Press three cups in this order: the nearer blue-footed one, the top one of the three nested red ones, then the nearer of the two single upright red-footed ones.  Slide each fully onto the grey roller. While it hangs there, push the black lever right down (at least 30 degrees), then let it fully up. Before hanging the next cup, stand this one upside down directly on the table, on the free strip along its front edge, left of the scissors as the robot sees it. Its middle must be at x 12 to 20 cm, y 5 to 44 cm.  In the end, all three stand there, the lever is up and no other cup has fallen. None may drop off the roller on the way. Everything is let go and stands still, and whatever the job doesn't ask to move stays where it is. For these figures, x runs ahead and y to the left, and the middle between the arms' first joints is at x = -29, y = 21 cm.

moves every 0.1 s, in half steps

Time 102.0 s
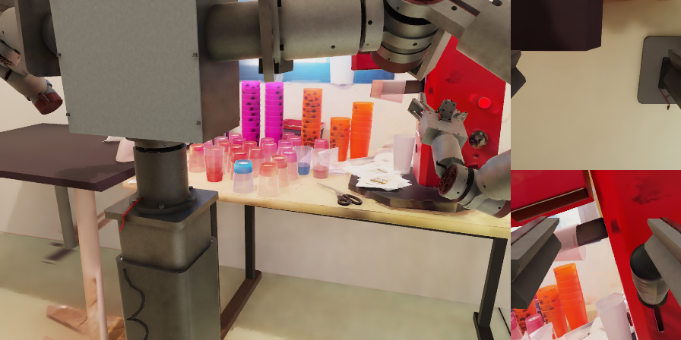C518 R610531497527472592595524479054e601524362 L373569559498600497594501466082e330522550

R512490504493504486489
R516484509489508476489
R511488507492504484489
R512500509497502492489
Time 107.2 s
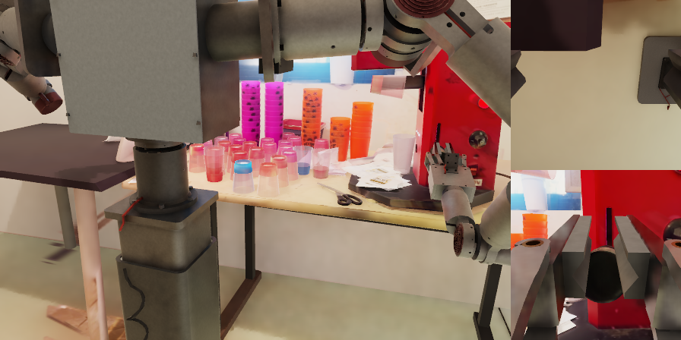C518 R618561494527475593596500472015e597536368 L373569559498600497594501466082e330522550

R501478504
R501474504
R499474504
R499474504
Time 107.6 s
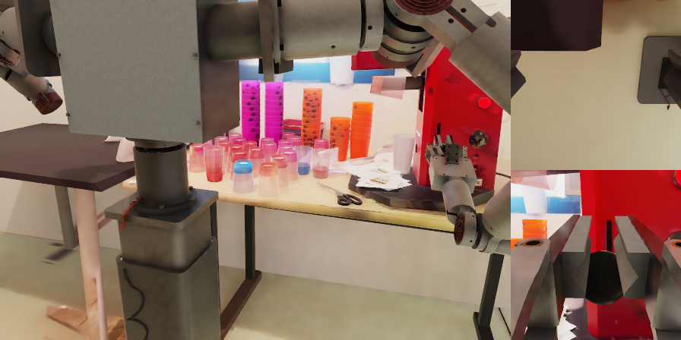C518 R618556495527475593596500472015e598533367 L373569559498600497594501466082e330522550

R501474504
R501472504
R501484502
R501484504
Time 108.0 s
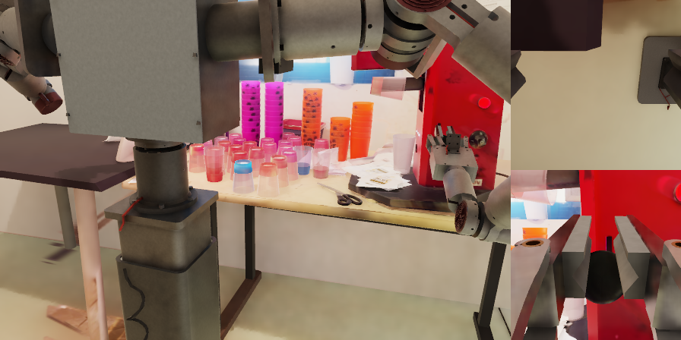C518 R618550496527475593596500472015e599530365 L373569559498600497594501466082e330522550

R501478508
R502474510
R502476510
R502474510
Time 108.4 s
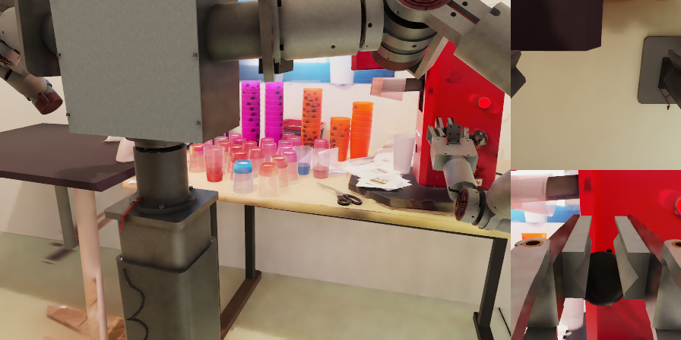C518 R619545498527475593596499471015e601528365 L373569559498600497594501466082e330522550

R503474509
R503476508
R500486506
R501484508
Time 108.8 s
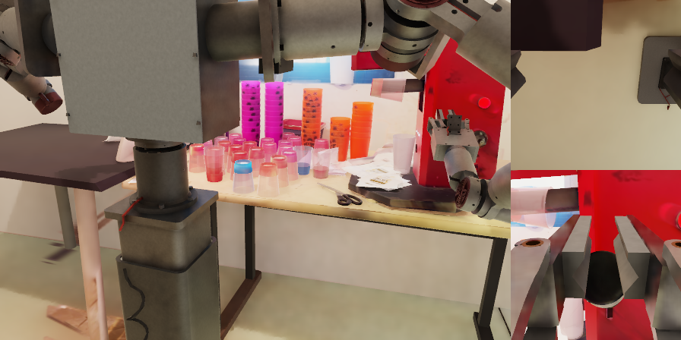C518 R619540499527475593596499471015e602526364 L373569559498600497594501466082e330522550

R502478512
R503478514
R503478514
R503476514
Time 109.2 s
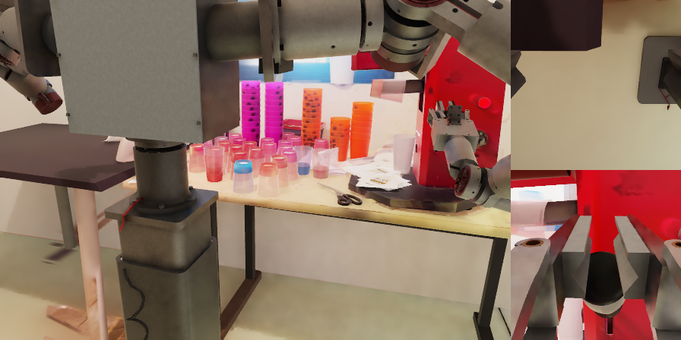C518 R620535502528475593596499471015e603525365 L373569559498600497594501466082e330522550

R503476514
R503476514
R503478514
R503486508
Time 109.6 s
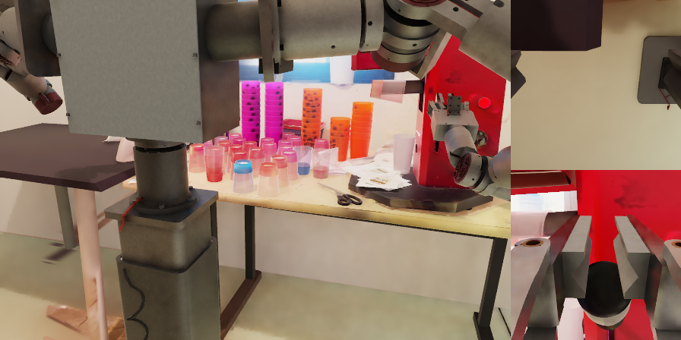C518 R620531505527475593596499472015e604524365 L373569559498600497594501466082e330522550

R499492504498506488510
R495494504494512477510
R493492505493514475519
R494492502493514475513
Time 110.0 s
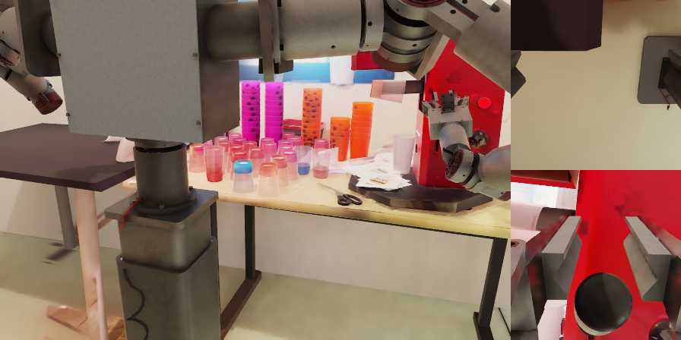C518 R619530506531475592591481464032e598529364 L373569559498600497594501466082e330522550

R494490502493514475519
R495490504493514475513
R495492504494514477520
R495492504494514477513
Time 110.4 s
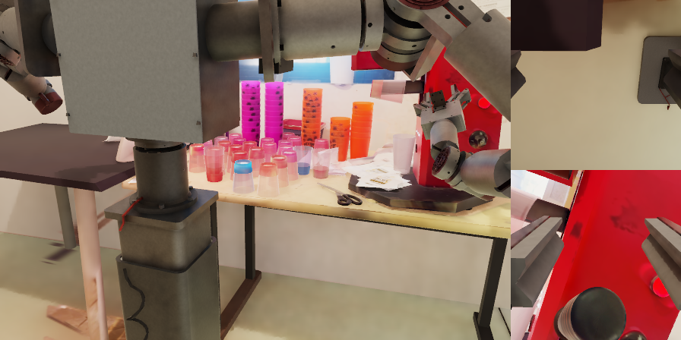C518 R618528506534474590583463458051e591534364 L373569559498600497594501466082e330522550

R495492504493514475520
R495492504493514475513
R493492505493514475520
R493490505493514475513
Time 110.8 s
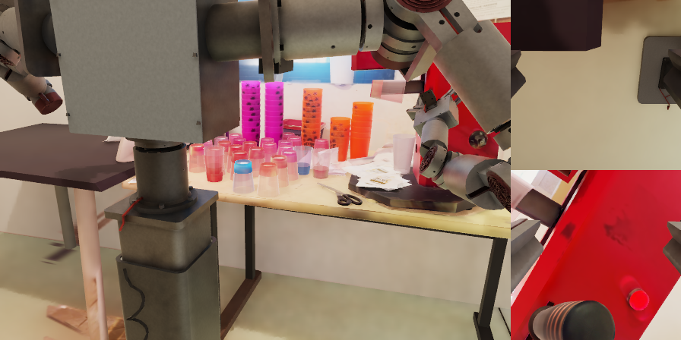C518 R617526507539471588567443452077e583540366 L373569559498600497594501466082e330522550

R496494501497508486509
hold
hold
hold
R501502504499502496500e498506505
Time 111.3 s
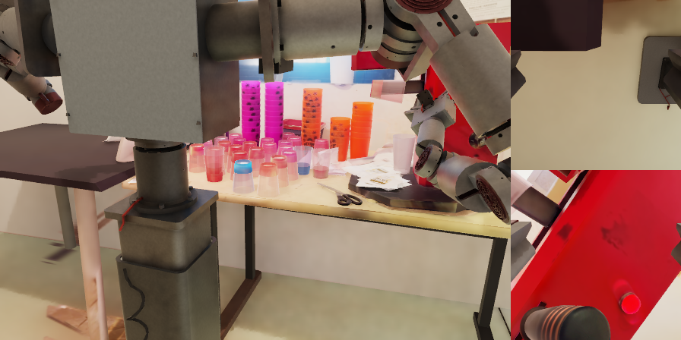C518 R616526508540470587563440451081e579543367 L373569559498600497594501466082e330522550

R503508514497508486500e486522520
R503518531493514475500e468544541
R497526550490520467500e449560563
R485530569486522462500e437566585
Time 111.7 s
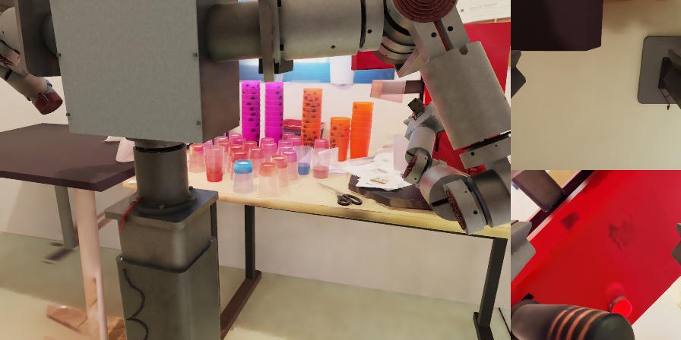C518 R617529513543468585546427449081e574550374 L373569559498600497594501466082e330522550

R468530588483522459500e430564600
R450528603481520460500e425556610
R430520613482516462500e426542614
R418508615483510466500e431528608
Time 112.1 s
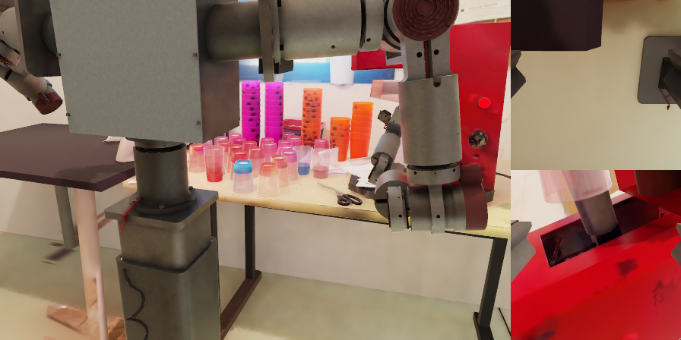C518 R606537536545467583509409459081e559562397 L373569559498600497594501466082e330522550

R415496605485506471500e439514595
R426490582490502478500e454506572
R452490549496500489500e471502543
R480494520e487500517
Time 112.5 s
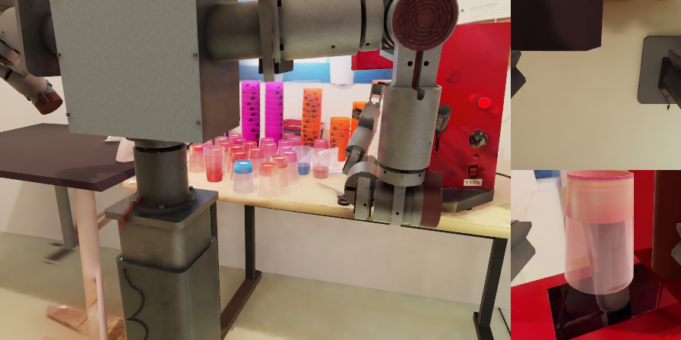C518 R593536550542467585495406465081e550563411 L373569559498600497594501466082e330522550

R495498504
hold
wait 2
R504496511500500500495
R508492523502500499495
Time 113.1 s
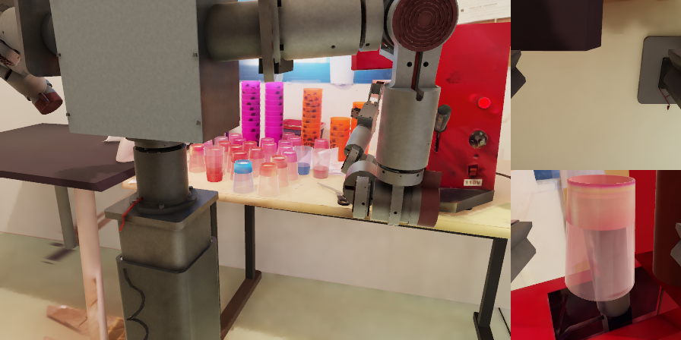C518 R593536552542467585496406465079e550563413 L373569559498600497594501466082e330522550

R508490527
R510490526504500499500
R510490526
R510488526504502499500
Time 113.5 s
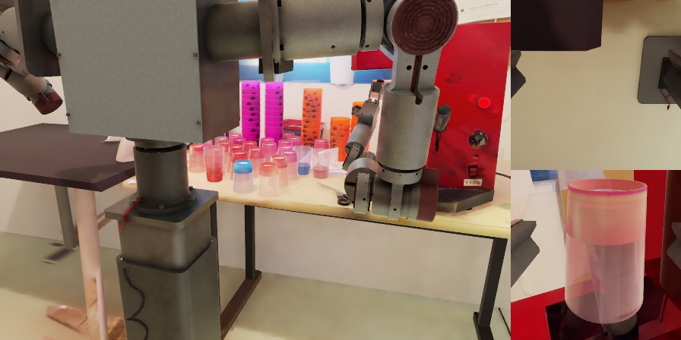C518 R595535557541465584495407464077e552564418 L373569559498600497594501466082e330522550

R505492515
R507490514
R509490520
R513486523
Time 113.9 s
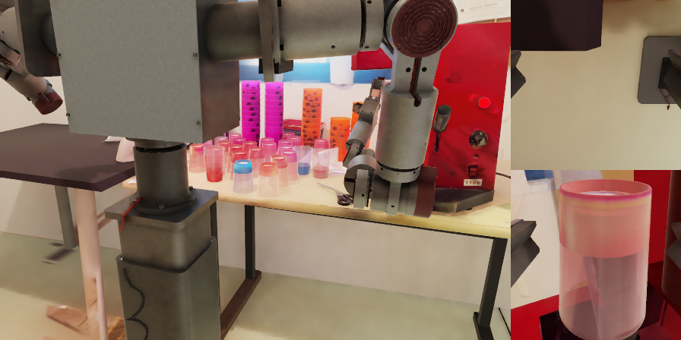C518 R597532561542464583495407463077e553563423 L373569559498600497594501466082e330522550

R511488526
R511488526
R507490514500500500494
R501494504500500500494
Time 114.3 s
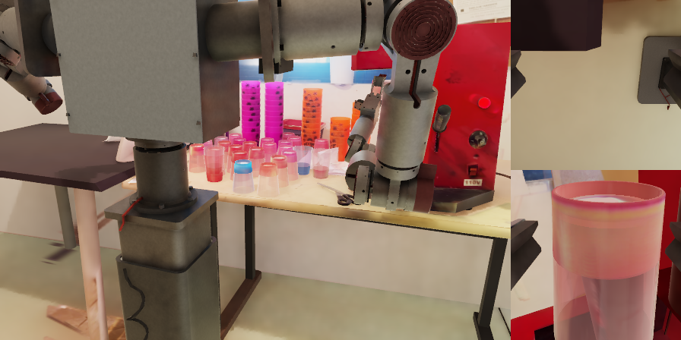C518 R599531565542464583495407463074e554563427 L373569559498600497594501466082e330522550

R500502500500500500489
R500500500500500500489
R500500500500500500489
R500500500500500500489
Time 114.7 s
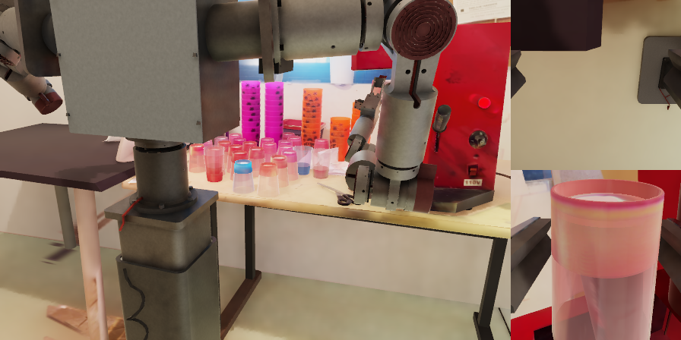C518 R599531565542464583495407463061e554563427 L373569559498600497594501466082e330522550

R500500500500500500489
R500500500500500500489
R500500500500500500494
R500500500500500500494
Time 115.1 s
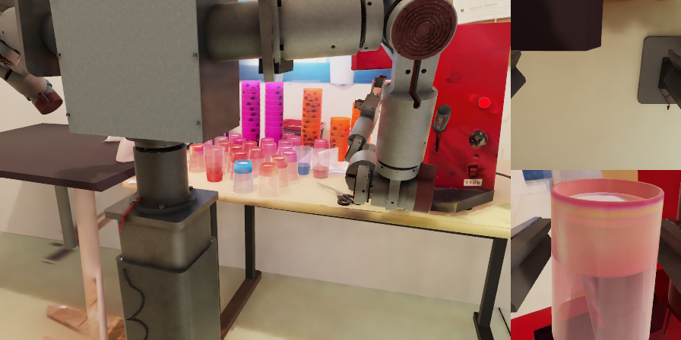C518 R599531565542464583495407463060e554563427 L373569559498600497594501466082e330522550

R489498504500500500494
R477496508500500500504
R477496506
R477496506
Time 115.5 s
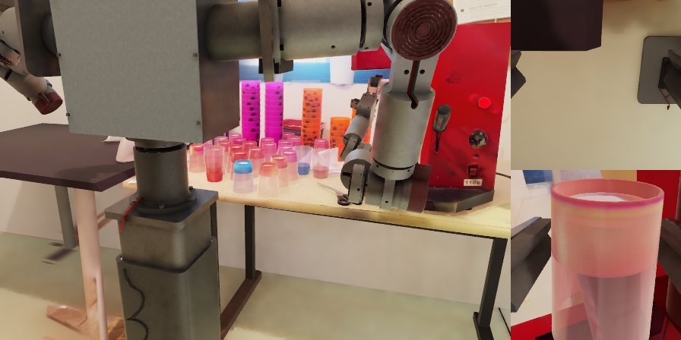C518 R596531566542465583495407463060e552563428 L373569559498600497594501466082e330522550

R475498507
R471498508
R471498508
R474498510
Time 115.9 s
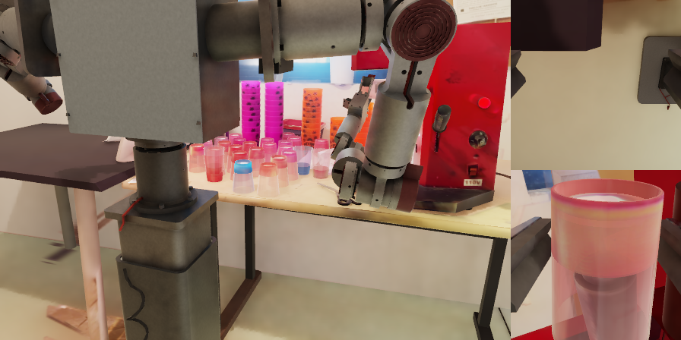C518 R590530568542465583495407463060e548562429 L373569559498600497594501466082e330522550

R476498509
R477498506
R486498503e503500503
R489498504e505502502
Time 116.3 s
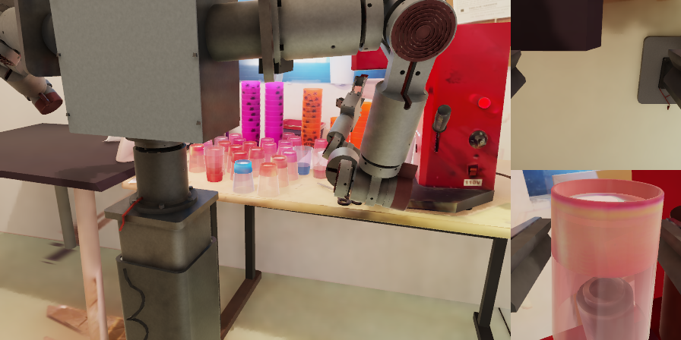C518 R586530569542465583495407463060e546561430 L373569559498600497594501466082e330522550

R489498504
R485498505
R485500505
R487498505
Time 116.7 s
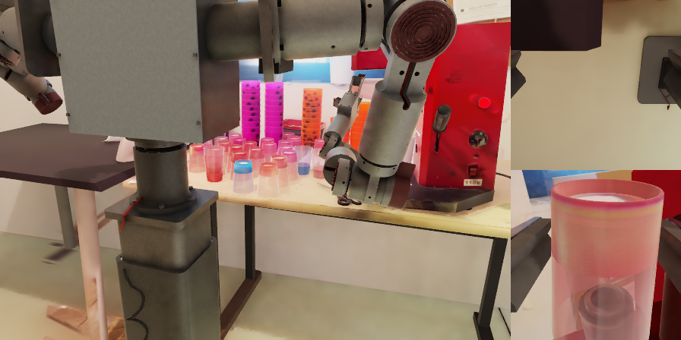C518 R584530570542465583495407463060e545561431 L373569559498600497594501466082e330522550

R488498502
R488498502
R491500503
R491500503
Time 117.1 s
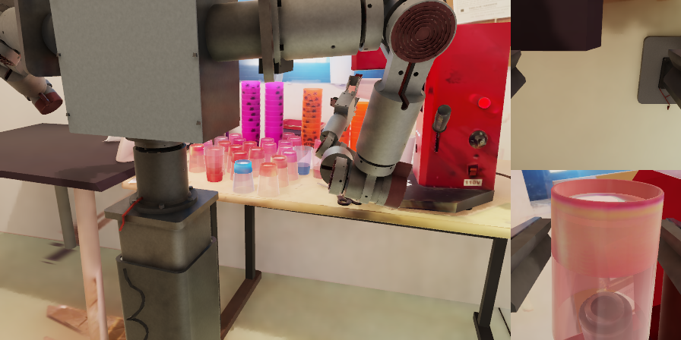C518 R582530570542465583495407463060e543561432 L373569559498600497594501466082e330522550

R492498503
R492498503e510502503
R494500502e511502502
R496498501
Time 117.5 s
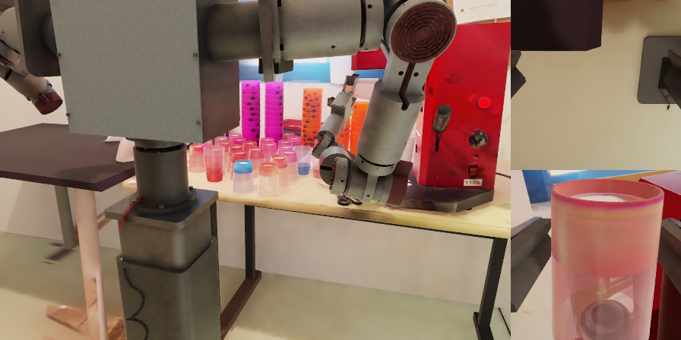C518 R580530571542465584495407463060e544561432 L373569559498600497594501466082e330522550

R494498500
R494500502
R496500501
R496498501
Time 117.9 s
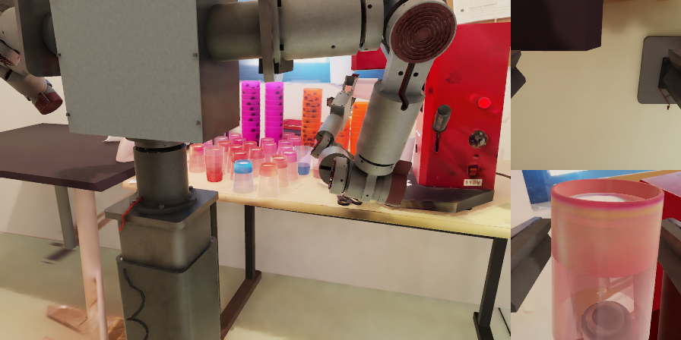C518 R579530571542465583495407463060e544561433 L373569559498600497594501466082e330522550

R496498501
R496500501
R494500502
R494498502e511502502
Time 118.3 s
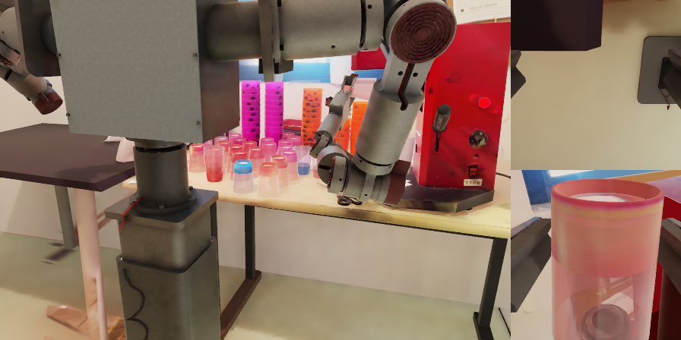C518 R579530571542465583495407463060e543560433 L373569559498600497594501466082e330522550

R494498500e511504502
R498500501
hold
hold
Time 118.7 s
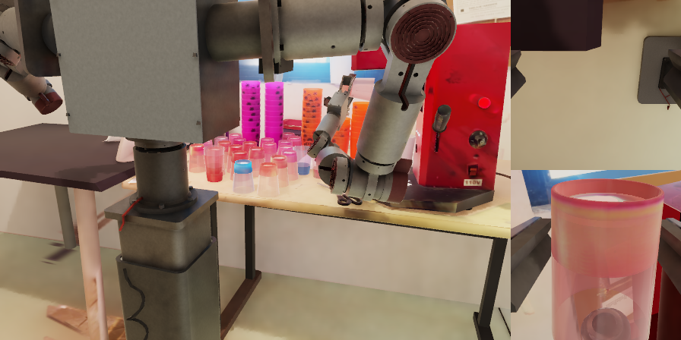C518 R577530572542465583495407463060e545561433 L373569559498600497594501466082e330522550

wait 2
R497498499503498503500e504502499
R489498498505492509500e513504495
R480500497509484518500e521508488
R468504495512476528500e532510484
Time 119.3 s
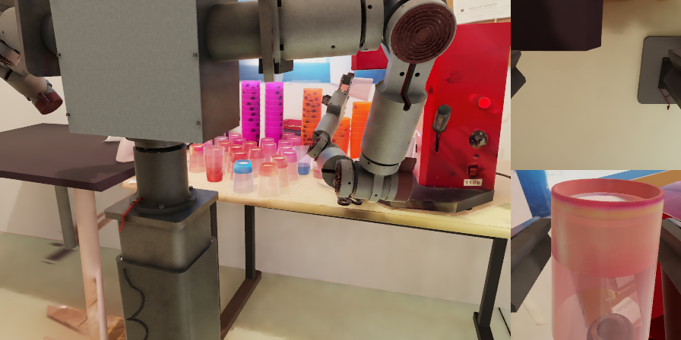C518 R574529571539464585508410458060e548562432 L373569559498600497594501466082e330522550

R455512493512468534500e541512479
R444524493511462541500e550514473
R436540487508458546500e556512471
R426558482502456552500e562510467
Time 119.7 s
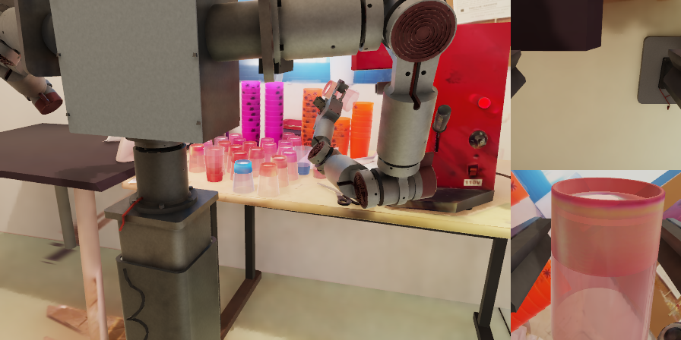C518 R563533570527466590543420458060e556564428 L373569559498600497594501466082e330522550

R419580476494454555500e566508465
R416600469488454562500e569504462
R420618457479456559500e570500460
R425628446474460558500e569496460
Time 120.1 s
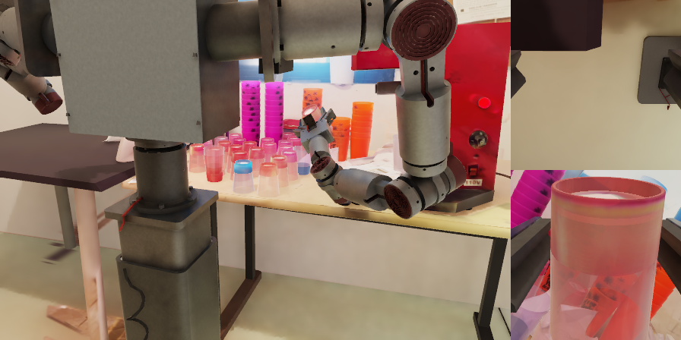C518 R545552563506481598584448485061e570565420 L373569559498600497594501466082e330522550

R433636437469468554500e564492464
R444634433465474549500e559490468
R456624431465480545500e551488471
R468606435470486534500e542488476
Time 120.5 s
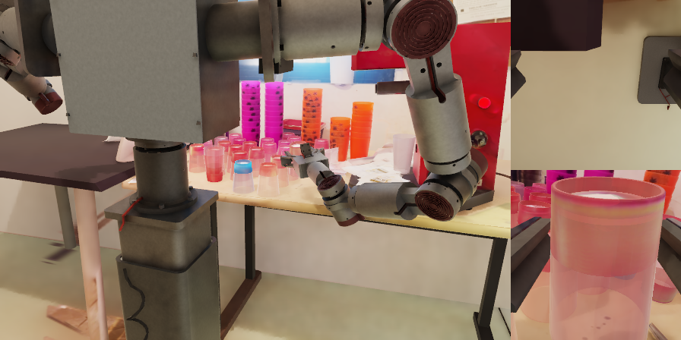C518 R532579550489504599598483512061e582563413 L373569559498600497594501466082e330522550

R479580448477490525500e532490482
R490548467486494514500e519494489
R498520488493498505500e507498495
R501506497
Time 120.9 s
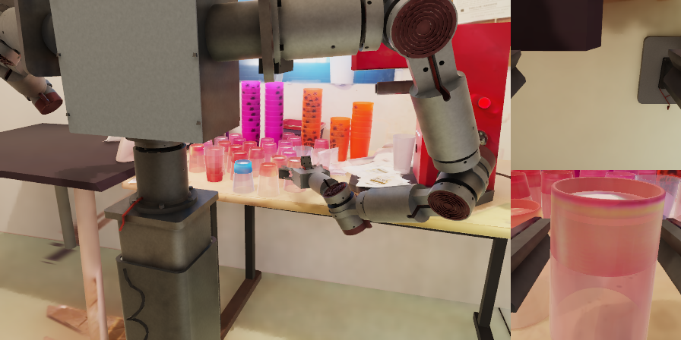C518 R529590543483513598598497518061e586562411 L373569559498600497594501466082e330522550

hold
hold
hold
R502514499499500498500
R502526499
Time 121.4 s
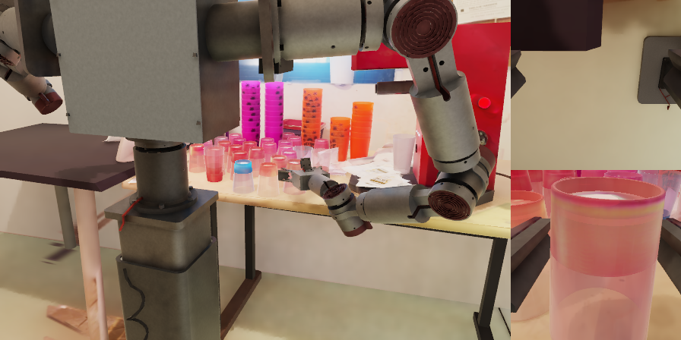C518 R529592542483514597598497518061e586562411 L373569559498600497594501466082e330522550

R500522500501500497500
R500514500
R500512500
R500514500
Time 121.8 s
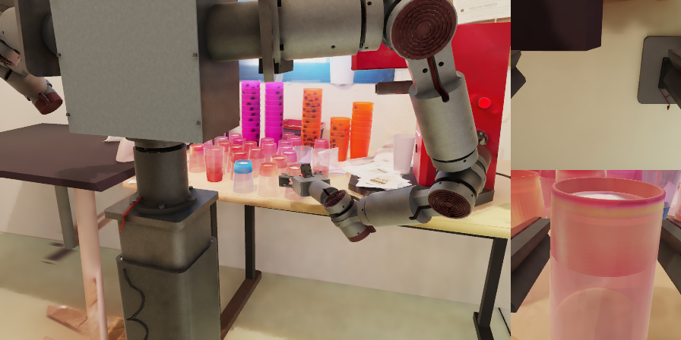C518 R529596542483514598598496518061e586562413 L373569559498600497594501466082e330522550

R501514502
R498508501499500498514
R500504500499500498514
R500502500501500502511
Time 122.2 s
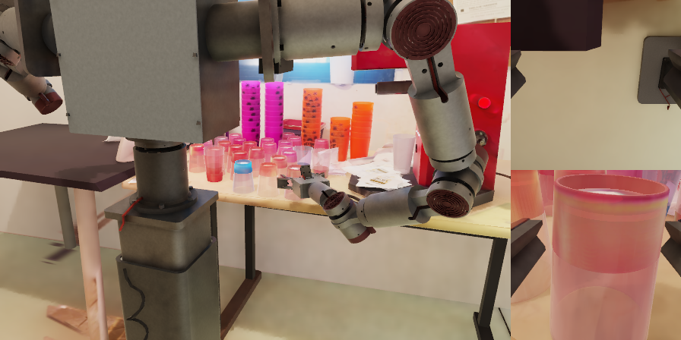C518 R529597543483514598598495518072e586562414 L373569559498600497594501466082e330522550

hold
hold
hold
hold
R501488497500500500509
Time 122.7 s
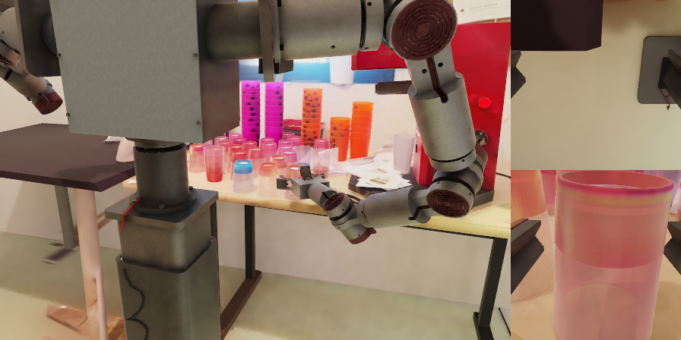C518 R529596543483513598598495518074e586562413 L373569559498600497594501466082e330522550

R502476493500500500509
R501474491498500501506e494500472
R502476493e492500473
R501476491
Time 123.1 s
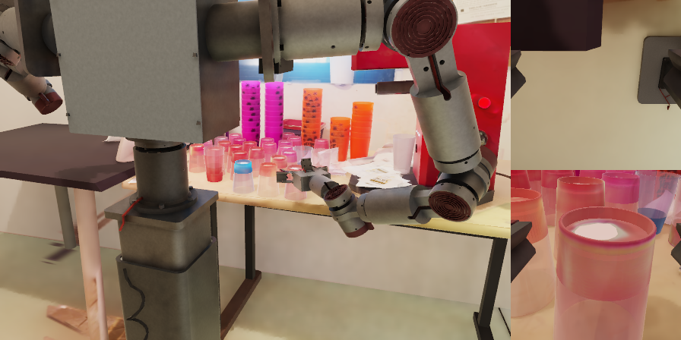C518 R529591542483514598598494518081e586562409 L373569559498600497594501466082e330522550

R502482493
R502482493
R502478493
R502474493
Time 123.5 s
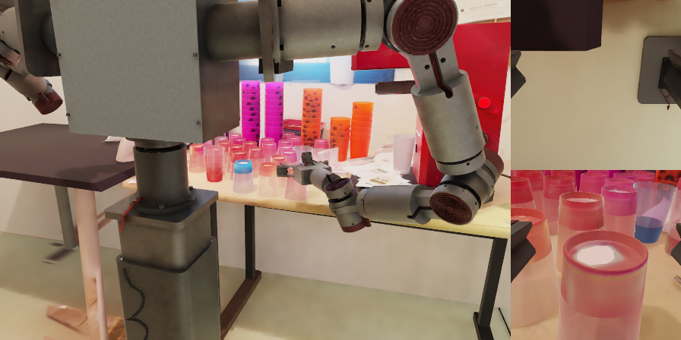C518 R529586540483514598598494518081e585561405 L373569559498600497594501466082e330522550

R502474493
R501476491
R500482494
R499494498
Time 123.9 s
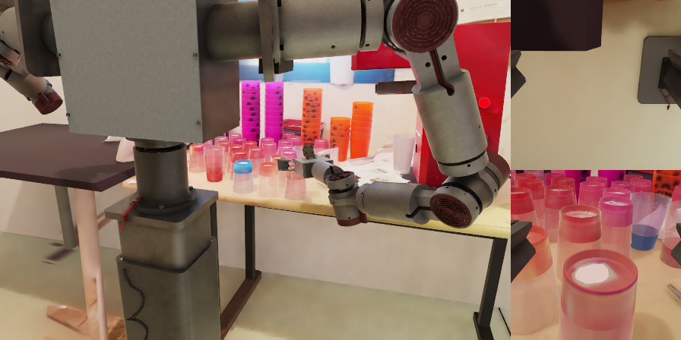C518 R530581539483514598598495518081e583561402 L373569559498600497594501466082e330522550

hold
hold
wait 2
R498492488501500502500e497498486
R492472460502498506500e483492449
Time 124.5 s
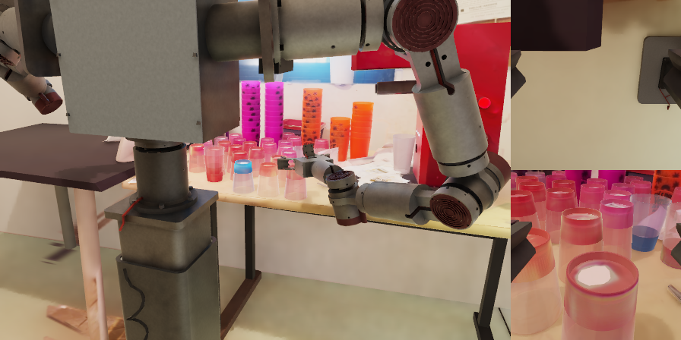C518 R529579537483513598598496518081e582560399 L373569559498600497594501466082e330522550

R495458434502498506500e470480407
R512460421e461466387
R527474427496502495500e464460396
R526494448495502491500e477468430
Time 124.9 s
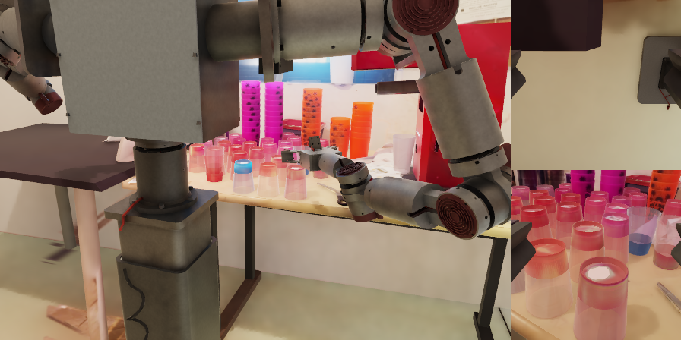C518 R532571524482513598598496518081e576555381 L373569559498600497594501466082e330522550

R510504475e489484470
R502504493
hold
hold
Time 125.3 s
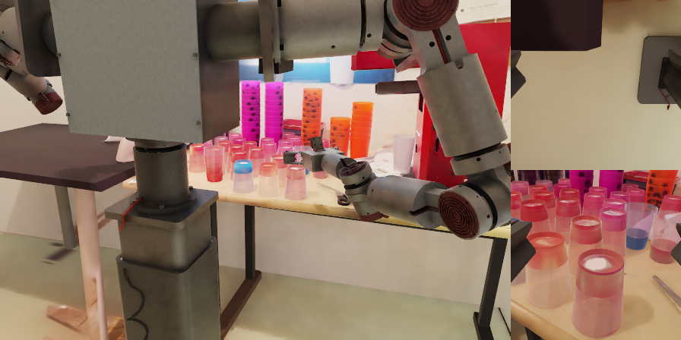C518 R533572522483514597598495518081e575553377 L373569559498600497594501466082e330522550

hold
hold
hold
hold
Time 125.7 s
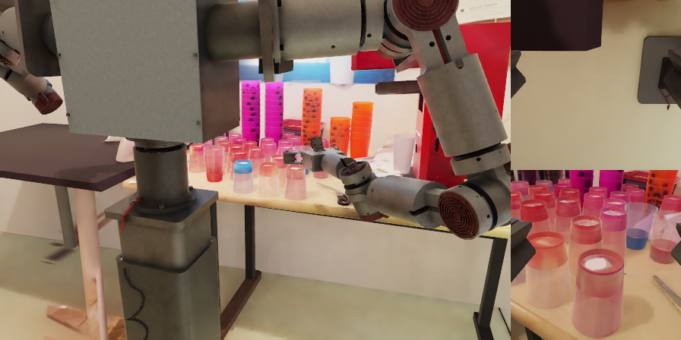C518 R533572522483514597598495518081e575553377 L373569559498600497594501466082e330522550

hold
hold
hold
hold
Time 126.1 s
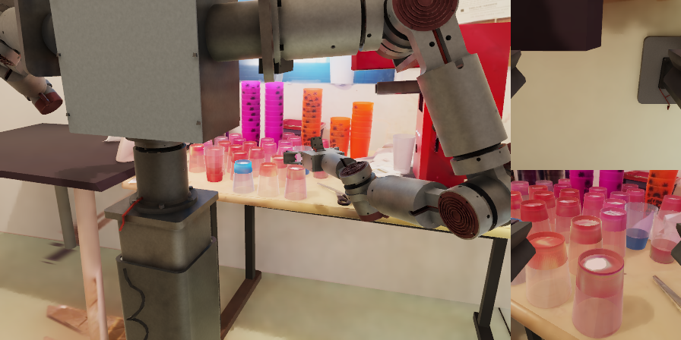C518 R533572522483514597598495518081e575553377 L373569559498600497594501466082e330522550

hold
hold
hold
hold
